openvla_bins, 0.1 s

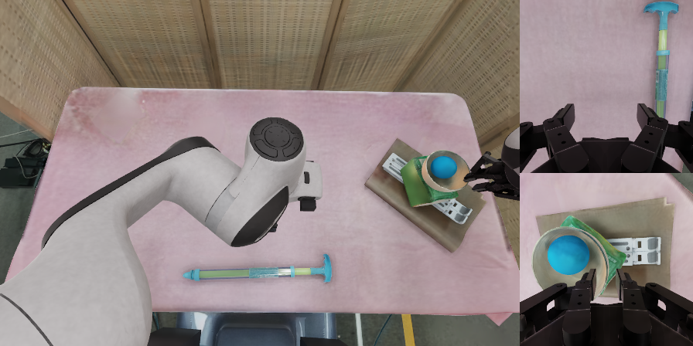R 535 23 724, -13 21 97, 68 73 -7, 24. L 22 74 672, 0 36 93, -2 93 -36, 71. Camera 856, 0 -35 -94

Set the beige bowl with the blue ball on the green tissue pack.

125 128 115 128 128 128 124 128 128 128 128 128 128 215
